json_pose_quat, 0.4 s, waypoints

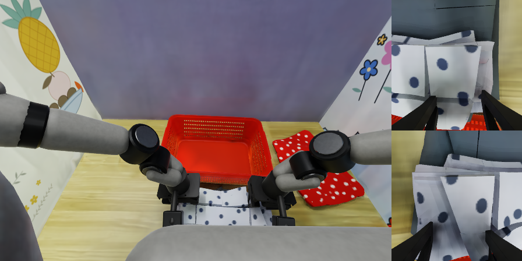R 291 -112 74, 0 16 -99, 2 99 16, 48. L 299 88 74, -2 -16 -99, 6 99 -16, 46. Base. Camera 63 58 596, 70 1 -71, 1 -100 0
{"right": {"position": [0.291, -0.112, 0.074], "rotation": [0.002, -0.009, -0.997, -0.082], "gripper": 0.048}, "left": {"position": [0.299, 0.088, 0.074], "rotation": [0.007, -0.030, -0.996, 0.081], "gripper": 0.046}, "base": [0.000, 0.000, 0.000]}

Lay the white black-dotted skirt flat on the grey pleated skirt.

{"right": {"position": [0.292, -0.113, 0.071], "rotation": [0.000, -0.012, -0.997, -0.080], "gripper": 0.012}, "left": {"position": [0.300, 0.086, 0.067], "rotation": [0.007, -0.029, -0.996, 0.082], "gripper": 0.038}}
